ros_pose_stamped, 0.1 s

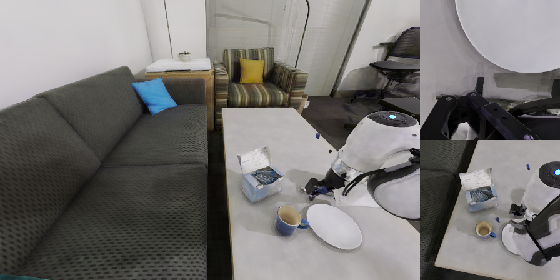R 584 26 16, 16 -6 -99, 31 95 -1, 80. Camera 282 464 511, 83 -13 -55, -17 -99 -2
pose: {position: {x: 0.5841, y: 0.0262, z: 0.0156}, orientation: {x: 0.158, y: 0.984, z: -0.019, w: 0.083}}
gripper: {position: 0.0796}

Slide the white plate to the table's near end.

pose: {position: {x: 0.5848, y: 0.0367, z: 0.0137}, orientation: {x: 0.128, y: 0.988, z: -0.012, w: 0.084}}
gripper: {position: 0.0804}
